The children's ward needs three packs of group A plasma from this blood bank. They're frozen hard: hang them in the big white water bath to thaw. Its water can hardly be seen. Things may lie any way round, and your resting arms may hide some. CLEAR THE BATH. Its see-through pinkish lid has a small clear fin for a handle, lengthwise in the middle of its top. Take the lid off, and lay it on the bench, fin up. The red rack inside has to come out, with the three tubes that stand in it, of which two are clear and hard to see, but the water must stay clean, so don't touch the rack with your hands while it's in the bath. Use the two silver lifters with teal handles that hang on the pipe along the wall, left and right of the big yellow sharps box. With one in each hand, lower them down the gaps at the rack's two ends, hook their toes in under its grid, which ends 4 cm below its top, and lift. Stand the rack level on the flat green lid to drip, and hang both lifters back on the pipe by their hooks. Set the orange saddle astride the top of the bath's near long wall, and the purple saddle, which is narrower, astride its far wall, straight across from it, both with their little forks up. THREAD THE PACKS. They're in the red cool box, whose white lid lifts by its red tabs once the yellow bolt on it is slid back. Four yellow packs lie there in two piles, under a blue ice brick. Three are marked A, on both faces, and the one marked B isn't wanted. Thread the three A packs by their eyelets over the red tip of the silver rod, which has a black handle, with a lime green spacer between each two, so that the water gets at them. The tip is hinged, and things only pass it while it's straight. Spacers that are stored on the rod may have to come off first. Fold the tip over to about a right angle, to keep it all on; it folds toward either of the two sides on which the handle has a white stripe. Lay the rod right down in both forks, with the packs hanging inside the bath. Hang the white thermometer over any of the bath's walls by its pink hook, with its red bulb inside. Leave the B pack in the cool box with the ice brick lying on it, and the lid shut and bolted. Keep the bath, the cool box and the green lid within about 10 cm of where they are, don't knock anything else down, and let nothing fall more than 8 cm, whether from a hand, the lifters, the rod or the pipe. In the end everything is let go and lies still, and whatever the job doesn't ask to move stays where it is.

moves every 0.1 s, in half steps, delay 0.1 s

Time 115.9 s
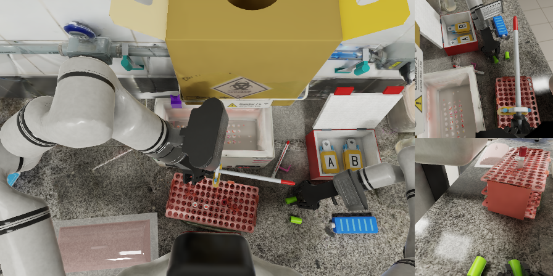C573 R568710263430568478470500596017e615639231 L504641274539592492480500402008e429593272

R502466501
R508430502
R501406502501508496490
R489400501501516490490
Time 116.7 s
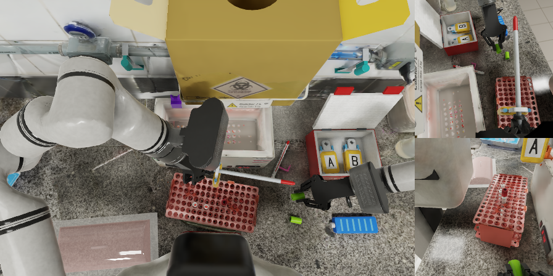C573 R563678264433573489486502599017e623624221 L504641274539592492480500402008e429593272

R482400497501516488490
R482400499503516488490
R484400500503516488490
R483398502501516488490
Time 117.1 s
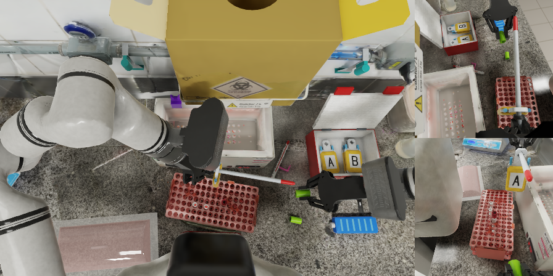C573 R559656264438578498500502600017e625611219 L504641274539592492480500402008e429593272

R481398501501516488490
R479398501504516486490
R479398501502516486490
R479396503501516488490e467404506
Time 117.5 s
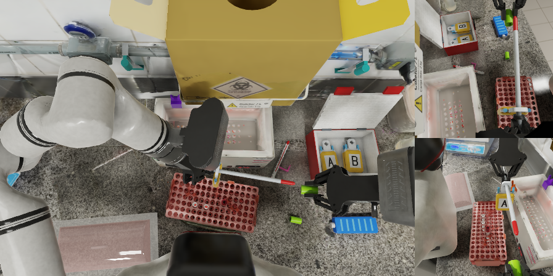C573 R555635264444583506514502599017e624593219 L504641274539592492480500402008e429593272

R489440501502508492490e480448505
R498484499
hold
hold
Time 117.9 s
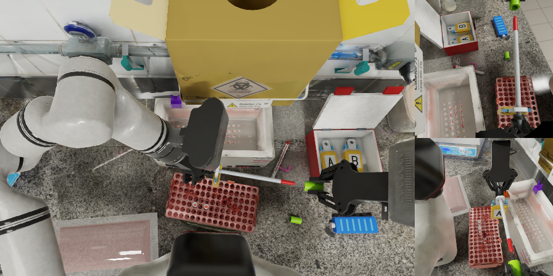C573 R552625264448585510520501598017e620582219 L504641274539592492480500402008e429593272

hold
R491500502
R480502505501500498490
R472506505
R468508504
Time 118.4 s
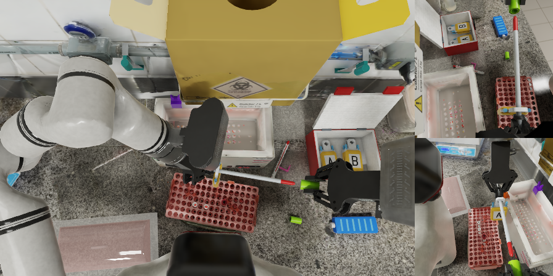C573 R550625265449585510520501598017e619580220 L504641274539592492480500402008e429593272

R459510508
R450512509
R439514511
R432516513
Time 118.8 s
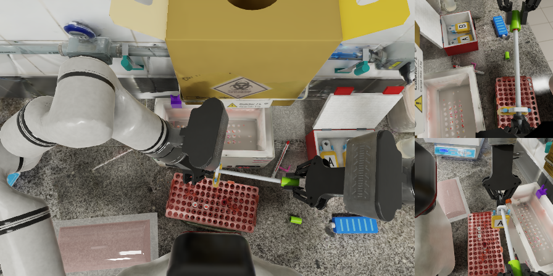C573 R541628267449585510521501598017e616575222 L504641274539592492480500402008e429593272

R446508510
R446506508504496499490
R442510509
R444510508504494501490
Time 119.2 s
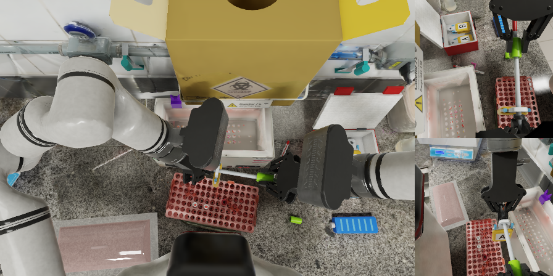C573 R530632269450586510522502597017e612572229 L504641274539592492480500402008e429593272

R466506503
R474504504
R472506505
R470506502
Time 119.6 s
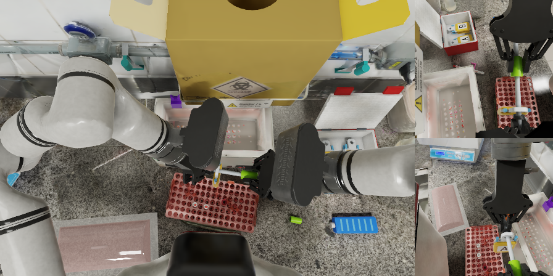C573 R523633271449586510521500598017e610573237 L504641274539592492480500402008e429593272

R477504502
R481504501
R483504502
R485502500
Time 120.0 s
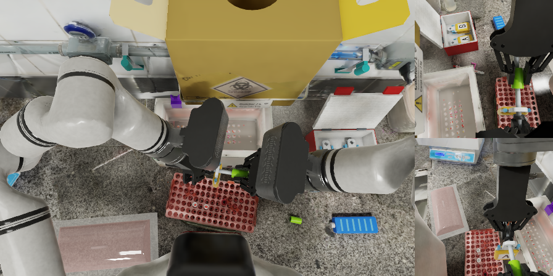C573 R519634271449586510520500598017e608574241 L504641274539592492480500402008e429593272

R487502501
R487502501
R487502501
R489502501
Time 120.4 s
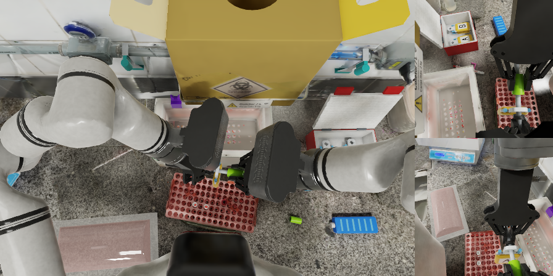C573 R517635272449586510520500598017e607574244 L504641274539592492480500402008e429593272

R494500500
hold
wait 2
R498500499500500500517
R498500499500500500517
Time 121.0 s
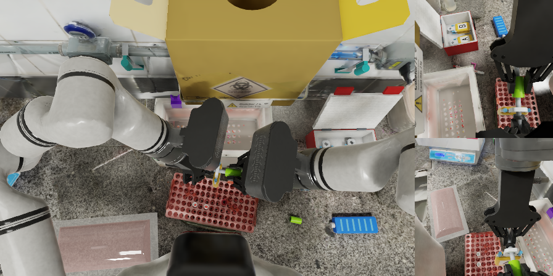C573 R516635272449586510520500598018e606574244 L504641274539592492480500402008e429593272

R500500500500500500514
hold
hold
hold
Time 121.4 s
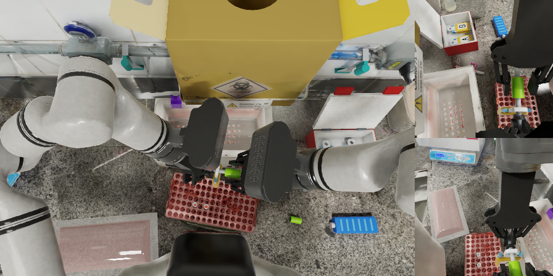C573 R516635272449586510520500598033e606574244 L504641274539592492480500402008e429593272

hold
R521468499498502499500
R544434497498504499500
R554446514499518498507
R560474530495528495507
R543486526495520495500
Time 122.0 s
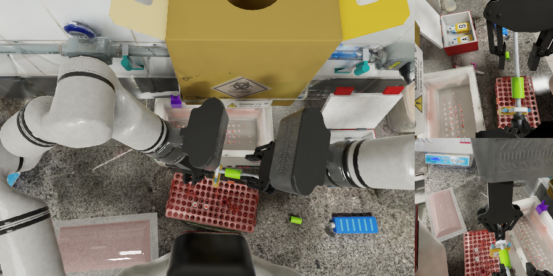C573 R524625274451586513528502596037e608571239 L504641274539592492480500402008e429593272

R543496524495522497507
R554502531495528497506
R549504525495524495500
R548514521495524495507
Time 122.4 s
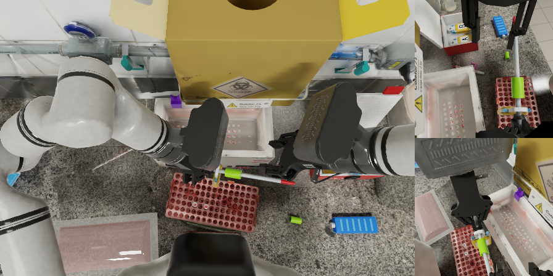C573 R534625279456588517544504590044e609570235 L504641274539592492480500402008e429593272

R556524521493528496507
R555524521493524494500
R552530516493522494507e510506486
R554538514493524496506
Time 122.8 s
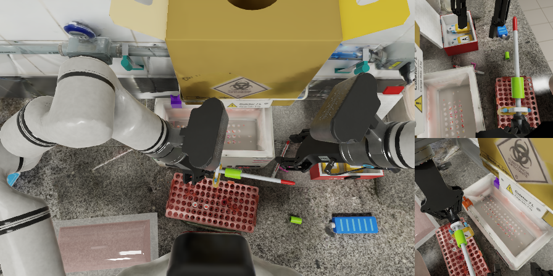C573 R544629283463591520559507581051e610570231 L504641274539592492480500402008e429593272

R561544512491526494500
R537526508495516497500
R533528507497512497500
R544542507495518495500
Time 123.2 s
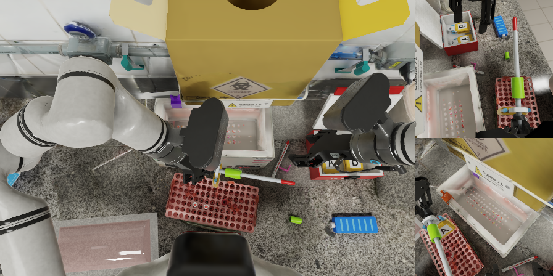C573 R554636286468593520570509571055e612570228 L504641274539592492480500402008e429593272

R556550509491522494500
R538532506495514497500
R535534507495514497500
R543546509491518494500
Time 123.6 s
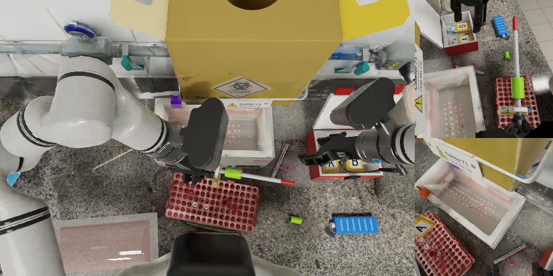C573 R563645287474594520578509561055e612571227 L504641274539592492480500402008e429593272

R550554507489520493500
R530534506495512497500
R531534508495514497500
R541546511493518496500
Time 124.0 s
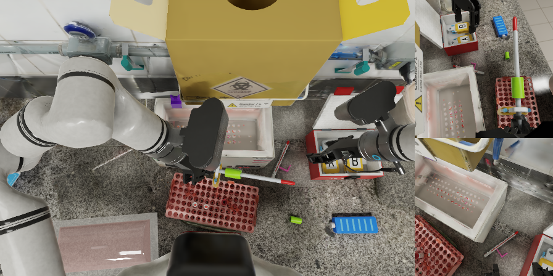C573 R571654289480596517586509551055e614574228 L504641274539592492480500402008e429593272

R547554510491518494500e513534522
R531536508493512496500e511528520
R530538506493512496500
R539548508491516494500
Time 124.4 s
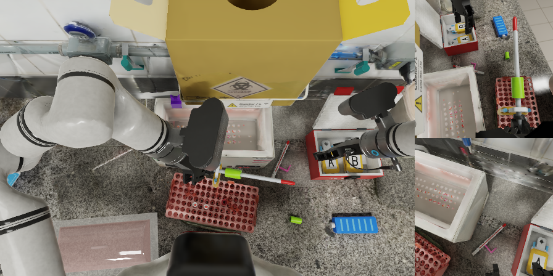C573 R580663290485598514591508540055e615578232 L504641274539592492480500402008e429593272

R543554511491516494500
R527536507495510497500
R527536507493512496500
R539548510491516494500
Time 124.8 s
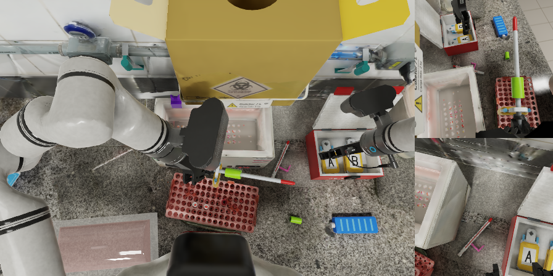C573 R588672292491599510595506530055e616583236 L504641274539592492480500402008e429593272

R539552510491516494500
R525536509495512497500
R521530508495508497500
R521530508495508497500
